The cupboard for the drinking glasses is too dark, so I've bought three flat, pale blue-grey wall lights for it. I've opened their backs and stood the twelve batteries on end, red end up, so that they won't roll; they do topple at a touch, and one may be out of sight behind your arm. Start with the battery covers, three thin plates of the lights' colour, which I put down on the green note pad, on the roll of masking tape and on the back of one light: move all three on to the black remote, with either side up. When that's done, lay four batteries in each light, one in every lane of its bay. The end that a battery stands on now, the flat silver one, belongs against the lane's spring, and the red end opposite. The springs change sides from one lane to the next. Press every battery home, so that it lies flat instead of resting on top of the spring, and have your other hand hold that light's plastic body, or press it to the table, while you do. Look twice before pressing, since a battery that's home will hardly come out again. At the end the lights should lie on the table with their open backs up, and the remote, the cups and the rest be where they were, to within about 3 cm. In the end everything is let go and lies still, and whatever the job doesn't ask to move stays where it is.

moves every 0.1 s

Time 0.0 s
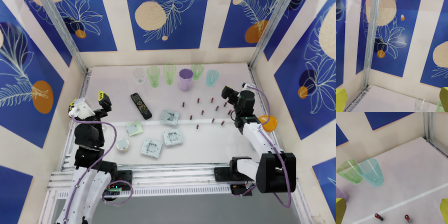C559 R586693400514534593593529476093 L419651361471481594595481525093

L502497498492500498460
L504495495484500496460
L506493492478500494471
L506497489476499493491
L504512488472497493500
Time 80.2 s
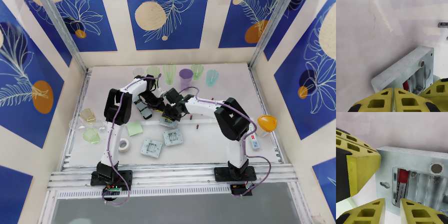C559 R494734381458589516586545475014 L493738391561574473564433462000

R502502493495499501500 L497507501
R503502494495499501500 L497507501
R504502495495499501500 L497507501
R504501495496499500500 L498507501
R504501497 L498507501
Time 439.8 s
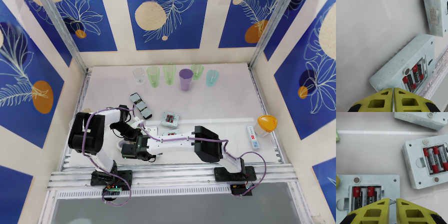C559 R482726340514582555599485497006 L466738342563574475568432471000

R497498501 L494507498500501504500
R498499500 L495507498500501504500
L495507498500501504500
L494507498500501504500
L494507498500501504500
L494507498500501504500
L494507498500501504500
L494507498500501504500
L495507498500501504500
L495507498500501504500
L494507498500501504500
R513499505499498501540 L496503499500501503500
R527496509497497501540 L498500499500500501500
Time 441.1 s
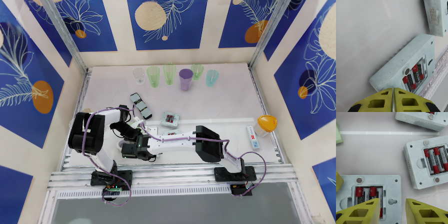C559 R484725340512582556599487498034 L466738342563574475568432471000

R539496513496496501536 L500496500
R541498516495495501516 L500492500
R541504517494495500508 L500487500
R539508515493494499500 L499483500
R538508513492493499500 L500476500
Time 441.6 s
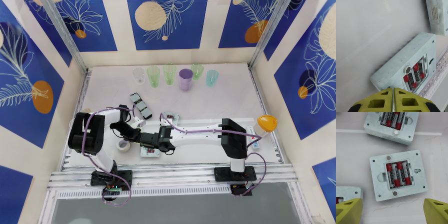C559 R501719346508584554599489502060 L465737342561575474569434471000

R539508512492493500500 L501470501
R539507511492493500500 L503464502
R539507511492492500500 L501463508504497499500
R538507511492492500500 L496465512507495502500
R537508511492491500500 L492467515509494505500
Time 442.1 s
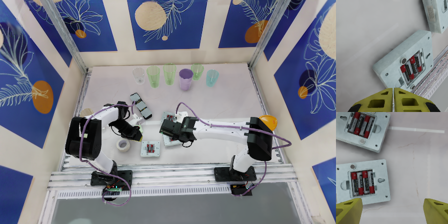C559 R518716352504587549599491507060 L462732344555580478574440468000

R537508510492491500500 L495472512507495503500
R537509510492490500500 L499477508504496500500
R536509509492490500500 L502481504502496497500
R536509509491490500500 L504482503501497496500
R535508509491489500500 L505481504501497495500
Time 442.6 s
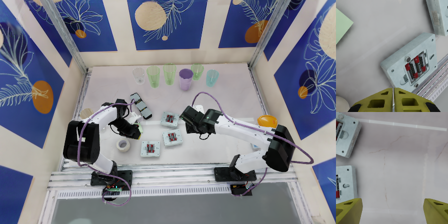C559 R536713358501589545599493512060 L460730346551584482577446467000

R534508508491489501500 L505481504502497495500
R534509507491488501500 L505482504502498495500
R533509506491487501500 L505487502501498495500
R530510505491487501500 L506492500499499495500
R519512500491488501500 L505497499499499496500
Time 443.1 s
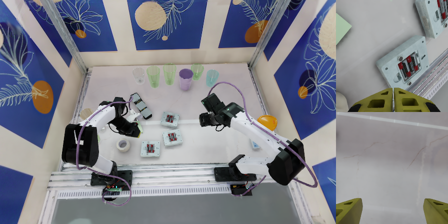C559 R552710365498591542599495516060 L461726346554583484577444468000

R515513498491488501500 L503498500
R512514496491489501500 L502500501
R514512497492491501500
R511511497493492502500
R507510497493492503500
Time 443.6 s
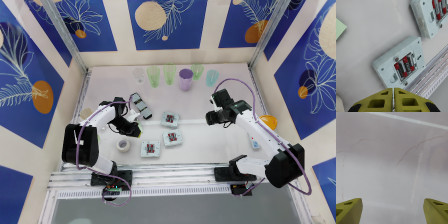C559 R560710366497592538597494522060 L461725346556582484576442469000

R505509497493493503500
R503509497494493503500
R502507498495494503500
R502506500495495504500
R501506500495495504500
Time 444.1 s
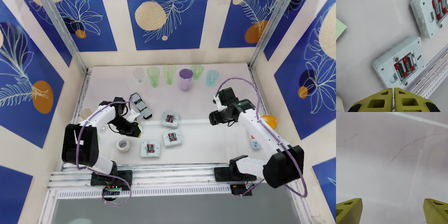C559 R564711366496594535597494525060 L461725346556582484576442469000

R499505500496496504500
R495505500496496504500
R493505500497496504500
R494504501497497504500
R494504501497498504500
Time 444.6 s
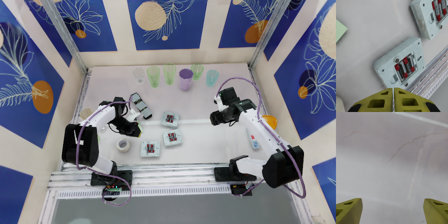C559 R564711366496594534596495527060 L461725347556582485576443468000

R494504501497498504500
R495504501497498503500
R496504501498499502500
R497503501
R499502501
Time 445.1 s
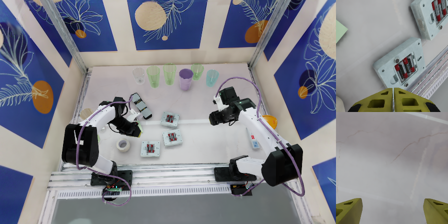C559 R563712366492595532596498528060 L462725347556582485576443468000

hold
hold
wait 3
L492494508505498506540
L484488516510495512540
L476482524515493517540
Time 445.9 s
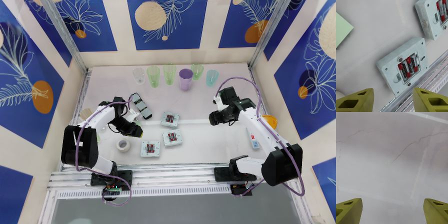C559 R563712366492595531596499528060 L460725348552585488579447468042

L472476531519491519522
L470475534520490520514
L469476534519490521500
L468477535519489522500
L467475536520489522500
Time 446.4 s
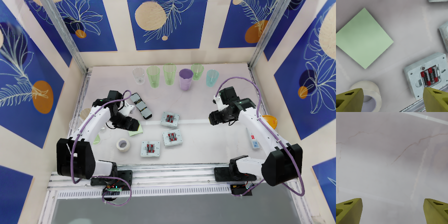C559 R563712366492594532596499528060 L450718357532594510591472469059

L475480528516492517500
L484484521512495512500
L491488517509497507500
L494489515507498505500
L497489514507499504500
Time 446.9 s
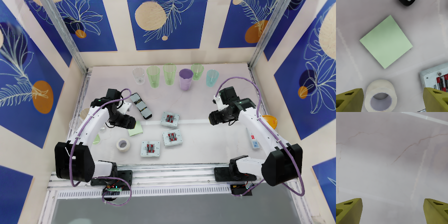C559 R563712367492594532596499528060 L445716359521596517595484473059

L497489514507499503500
L499491512506499502500
L500494508504500501500
L501496504
L501498502
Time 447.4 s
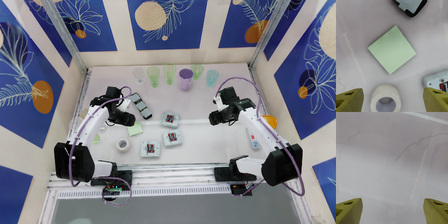C559 R563712366492594532596499528060 L444713363519596523595488473059

hold
hold
hold
hold
hold
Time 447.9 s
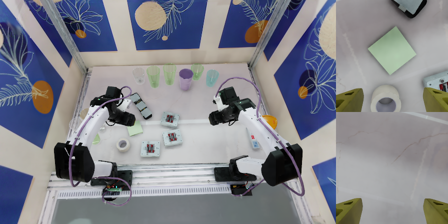C559 R563712366492594532596499528060 L444713363519596523595488473059

hold
hold
hold
hold
hold
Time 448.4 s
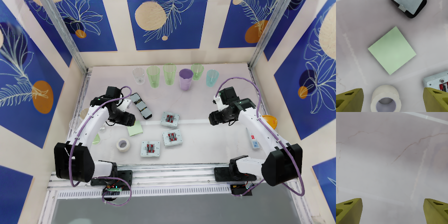C559 R563712366492594532596499528060 L444713363519596523595488473059

hold
hold
hold
hold
hold
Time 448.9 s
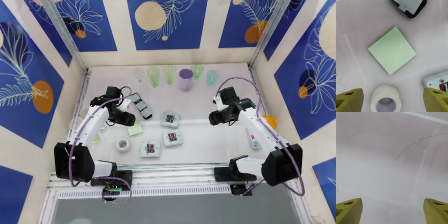C559 R563712366492594532596499528060 L444713363519596523595488473059

done
